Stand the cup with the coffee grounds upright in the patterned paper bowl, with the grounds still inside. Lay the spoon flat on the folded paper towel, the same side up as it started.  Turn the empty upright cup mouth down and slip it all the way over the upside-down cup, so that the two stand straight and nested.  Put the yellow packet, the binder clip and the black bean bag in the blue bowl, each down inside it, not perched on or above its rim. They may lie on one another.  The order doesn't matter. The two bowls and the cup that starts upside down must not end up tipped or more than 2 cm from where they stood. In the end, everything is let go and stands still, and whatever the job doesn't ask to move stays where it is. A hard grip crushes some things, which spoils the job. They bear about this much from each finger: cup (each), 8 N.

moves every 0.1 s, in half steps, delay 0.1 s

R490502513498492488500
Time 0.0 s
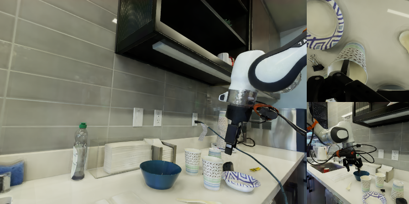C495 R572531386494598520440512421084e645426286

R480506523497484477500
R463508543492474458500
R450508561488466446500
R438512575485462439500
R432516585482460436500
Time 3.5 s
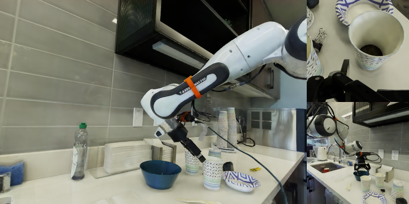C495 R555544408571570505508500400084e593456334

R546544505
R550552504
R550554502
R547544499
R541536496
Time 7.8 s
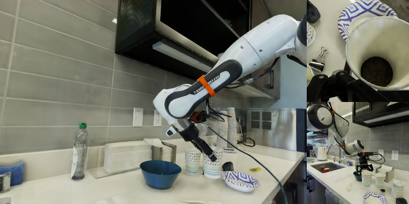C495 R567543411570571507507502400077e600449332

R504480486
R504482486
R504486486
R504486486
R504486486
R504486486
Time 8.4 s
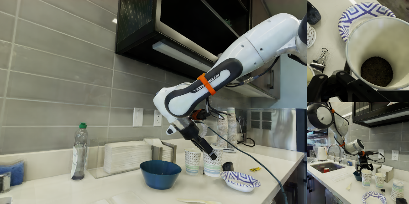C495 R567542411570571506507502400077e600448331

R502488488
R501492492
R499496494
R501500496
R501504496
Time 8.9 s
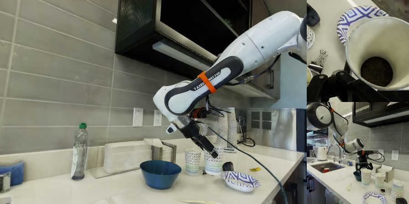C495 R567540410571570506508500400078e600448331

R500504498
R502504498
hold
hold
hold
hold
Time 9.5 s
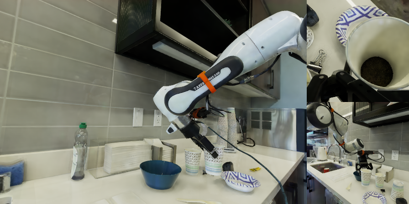C495 R567540409571570505508500400078e600448331

hold
R522502503
R543502509
R578502518
R605500525
R625498530
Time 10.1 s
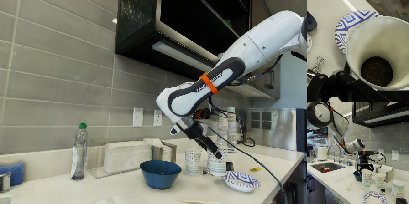C495 R573541410572570504507499400078e602446330

R635496531504496503500
R623500527504494503500
R610506521504494503500
R577522514504492503500
R551534510504492501500
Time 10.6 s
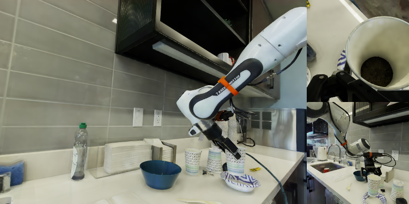C495 R595541416571571502505498400078e611441329

R525540506504492501500
R511538506504494499500
R505532509506494499500
R504528513508496499500
R500524510508498499500
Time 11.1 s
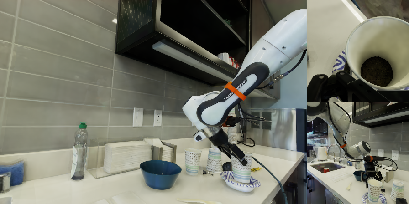C495 R600547415570571503507497400078e613440328

R497522506508498499500
R497518508508498499500
R496514510508498499500
R496510512508498499500
R496508512508498499500
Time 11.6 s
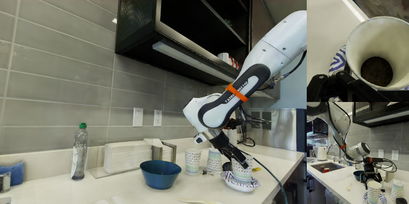C495 R600550414570571503507497400078e613440328

R496506514508498499500
R496506510
R499506508
R501504504
R501502504
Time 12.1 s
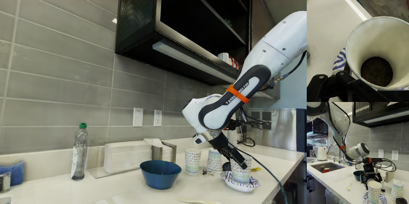C495 R599550415571571506508500400078e613440328

hold
hold
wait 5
R500508500
R500516500
R500524500500500500506
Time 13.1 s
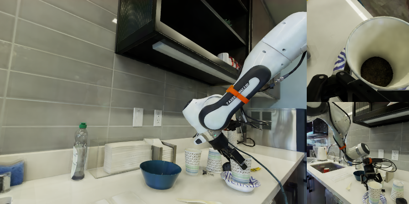C495 R600551415570571506508500400078e613440329

R500530500500500500506
R502532500
R502532500
R490524498
R476516498
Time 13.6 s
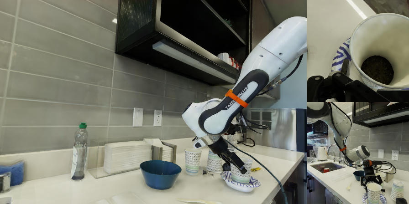C495 R599556415570571506508500400084e611442330

R450494496
R428476497
R430444495498502502500
R438422492495502503500
R472402500488498510500
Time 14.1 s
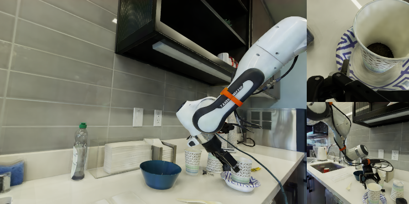C495 R591553416569572508510502401084e610442330

R503386507483494516500
R548386528480490523500
R582394547479488529500
R615424569479486531500
R629454583479482533500
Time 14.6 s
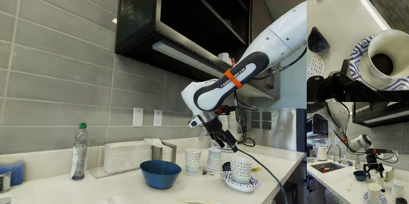C495 R595534423562579507515497401084e616438327

R632484589481482531500
R629500591481480531500
R625504594483480532477
R620502600485480530477
R617502607487480530481
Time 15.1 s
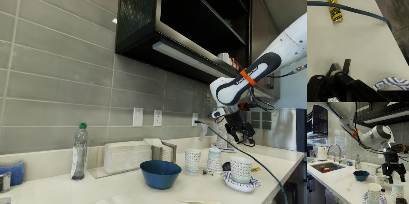C495 R623530441546589504526491404076e627436329

R616506615487480530489
R615514619489478531500
R616520625489476531500
R607546620491476533500
R597568616490474535500
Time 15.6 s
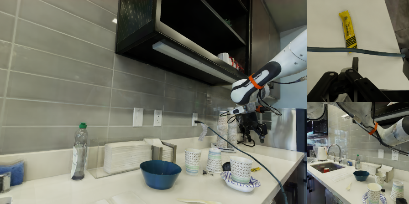C495 R649531459529596502537491408060e635442340

R571608600492472535500
R550636585492472535500
R518646564495474534500
R499644546497476530500
R487616534500482524500
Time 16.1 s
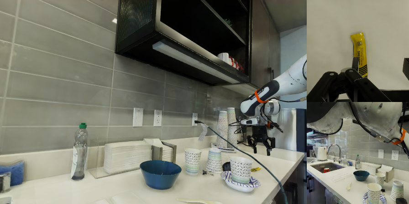C495 R665552471510600499550494414060e644457355

R482592525501486518500
R480562521502490512500
R481546519502492510500
R481532515503492509500
R482524513503494507500
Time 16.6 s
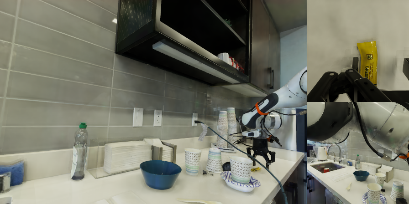C495 R664569473503600499555497416060e647465361

R482516509503494507500
R481512505501496506500
R481508503501496506500
R483506503501496506500
R485504504501496506500
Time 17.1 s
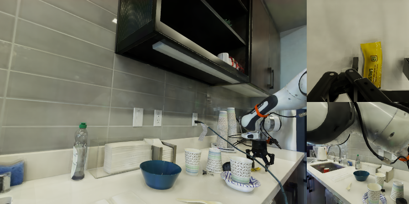C495 R663572473502600499556498417060e647466361

R485504504501496506500
R485504504501496506500
R485504504501496506500
R490504502
R493502503
hold
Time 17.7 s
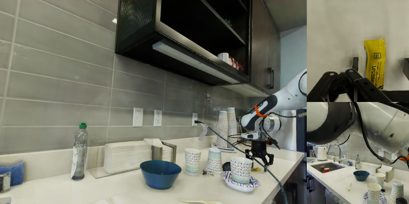C495 R662572474500600500557500418060e647466361

hold
hold
hold
R500500502500500498460
R500500502500500498460
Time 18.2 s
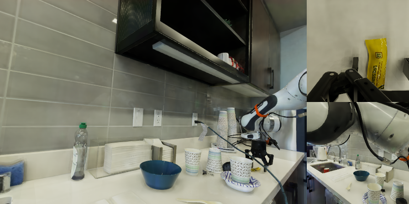C495 R661572474499600500557500418059e647466362

R500500500500500498460
R500502498500500498460
R501502496498500500461
R501504494498500500470
R500500500500500500473
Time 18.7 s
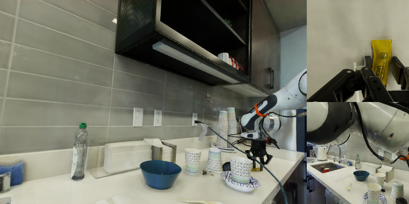C495 R661571474500600501557501418028e648466361

R500500500500500500473
R500500500500500500473
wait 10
R506482501
R512466502
R541440508
R567418511
R572392507
R562376502
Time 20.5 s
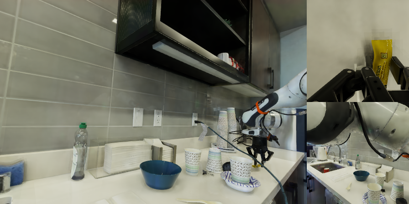C495 R666565477500600502557502418028e648466361

R537360498
R515352492
R492368487
R479386480
R439414460496504501490
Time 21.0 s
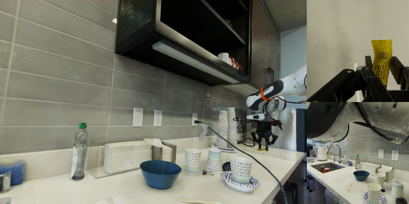C495 R672541478500600502557502418028e650463359

R403434444496506501490
R366454422494510501490
R345468403494512499490
R339480392496514499490
R344488386496514497490
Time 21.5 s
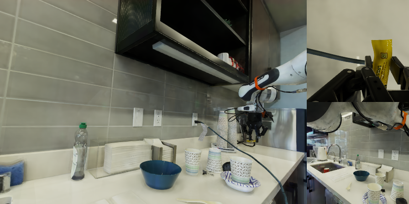C495 R650531473498600502557503418027e644454353

R350494383497514495490
R356494384499514496490
R360496387499516494490
R361494389501516494490
R363494392501514492490
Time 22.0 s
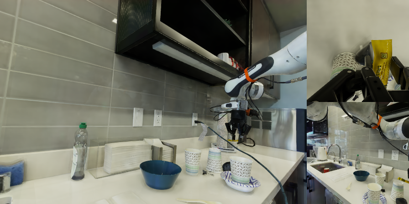C495 R617531458496600500552502415027e635443341

R364494396501514492490
R366494398501514492490
R368496402503514492490
R369500407504514490490
R368504411504514490490
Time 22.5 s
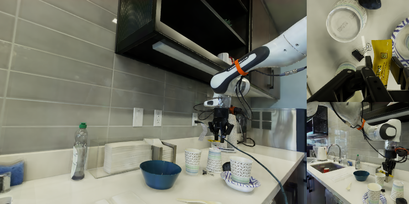C495 R585531442496600499547501412027e628438332

R370510413503514492490
R369518417505514493490
R373526419505514493490
R372534423505512493490
R369546429503512492490
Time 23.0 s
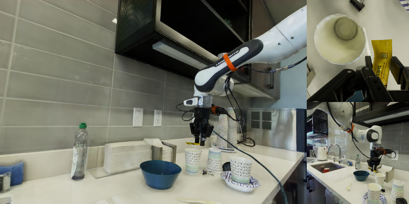C495 R555534426497600499542500409027e620438329

R368556435503512492490
R368562441503514492490
R366562449505514495490
R385566462505512495490
R403570473505510495490
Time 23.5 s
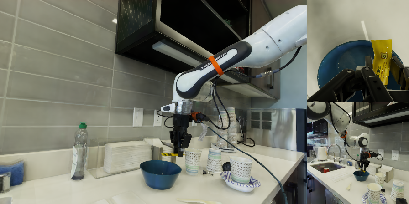C495 R528544410498600498538499407027e611442330

R439574490505508495490
R465574505505508495490
R486562514505506497490
R498550516505506497490
R501534516507504497490
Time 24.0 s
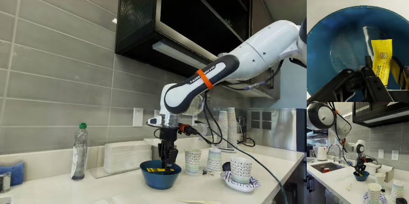C495 R517558406498600498536499407028e604448335

R504524515507504495490
R512516514507504495490
R518512513507504495490
R517506511507504495490
R515504508505504495490
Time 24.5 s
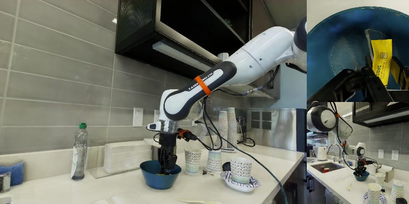C495 R517563407498600498535499406028e603450337

R513502506505504495490
R513500506505502495490
R513500506505502495490
R513500506505502495490
R512500504505504497490
R508500501
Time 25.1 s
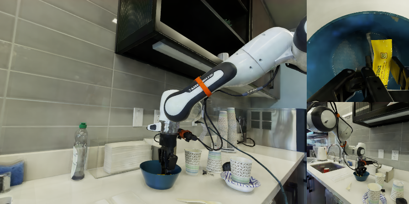C495 R518564408499600500535500406027e603451337

R506500499
R505498497
R505498497
R502496498
R502494498
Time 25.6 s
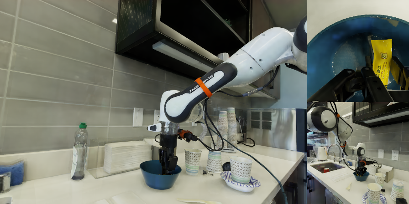C495 R519564408500600501534501406027e603451337

R502494498
R502494498
R502496498
hold
hold
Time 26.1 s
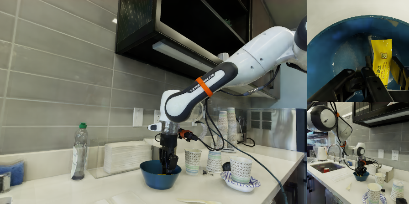C495 R519564408500600501534501406027e603450336

hold
hold
hold
R500500500500500500514
R500502500500500500512
R500500500500500500512
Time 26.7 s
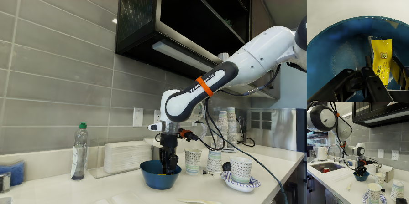C495 R519564408500600501534501406031e603450336

R500500500500500500505
R500474500
R502448500
R523412510500508500500
R544384517500516500500
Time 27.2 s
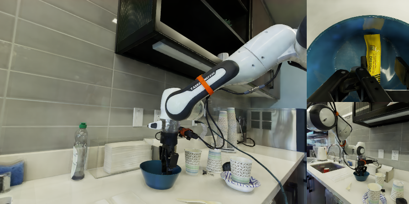C495 R519559409499600503533503406039e605447334

R580370531500532502500
R605370539497542504500
R632394547497552506500
R648420549497558508500
R658456551496564510500
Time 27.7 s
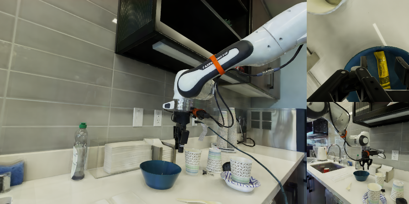C495 R538536420498600507507507401039e614439328

R662480552498566510500
R659496555498568512531
R653502558500568514531
R651504560500568516528
R648506564501568516520
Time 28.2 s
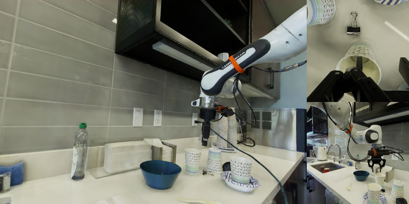C495 R568533433497600509468507406055e624435325

R644520563501566516512
R640536564500566516500
R621558557500558516500
R601574554500552514500
R570582545498540512500
